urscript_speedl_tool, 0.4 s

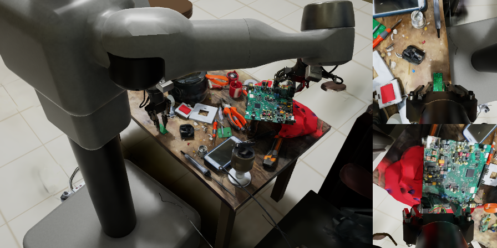R 348 817 926, -14 93 33, -98 -18 9, 74. L -85 930 845, 9 99 -12, -79 0 -61, 23. Camera 947, 0 73 68, 100 0 0

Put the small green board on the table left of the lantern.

speedl(in_tool([0.000, 0.000, 0.000, 0.00, 0.00, 0.00]), a=5) # right
rq_move(159) # right
speedl(in_tool([0.001, 0.000, -0.003, 0.00, -0.01, -0.01]), a=5) # left
rq_move(219) # left
